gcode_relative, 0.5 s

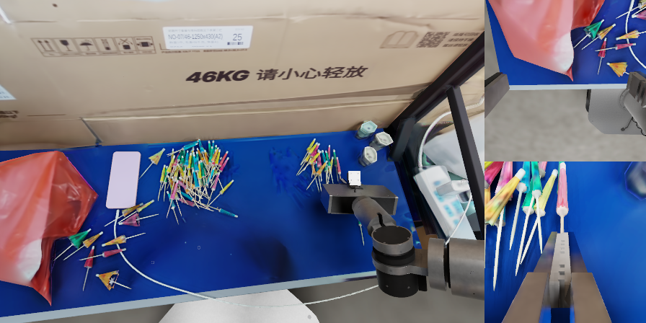R 509 -283 42, 61 -14 -78, -11 -99 9, 0. L 386 447 280, 2 0 -100, 3 -100 0, 78. Camera 281 56 772, 38 -10 -92, -8 -99 8

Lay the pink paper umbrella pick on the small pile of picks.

T1 G91 G1 X-0.2 Y0.1 Z-4.9 A0.0 B0.0 C0.1 S0.0
